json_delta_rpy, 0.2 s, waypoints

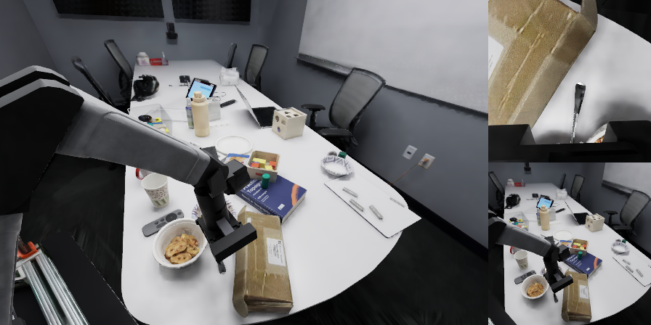R 383 -57 106, 3 -18 -98, -92 38 -9, 25. Camera 163 -281 580, 67 45 -59, 58 -82 4

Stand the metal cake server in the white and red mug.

{"arm": {"position": {"x": -2.9, "y": -6.3, "z": -4.9}, "rotation": {"roll": 2.9, "pitch": 2.3, "yaw": -8.9}}}
